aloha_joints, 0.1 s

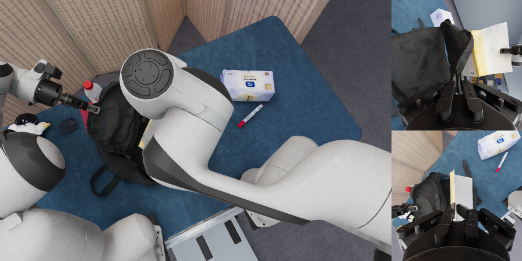R joints 31 -43 12 -141 -1 110 42, 285 -2 424, 25 0 -97, -70 -70 -18, 7. L joints 12 18 3 -110 -38 68 26, 420 190 293, -57 -74 -36, -38 -16 91, 8. Camera 26 0 1036, 26 -11 -96, -38 -92 0
[0.207, 0.314, 0.049, -1.915, -0.664, 1.194, 0.453, 0.09, 0.538, -0.749, 0.212, -2.466, -0.013, 1.923, 0.725, 0.08]

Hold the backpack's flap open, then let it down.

[0.207, 0.314, 0.049, -1.915, -0.664, 1.194, 0.453, 0.00, 0.544, -0.784, 0.236, -2.504, -0.001, 1.963, 0.766, 0.00]
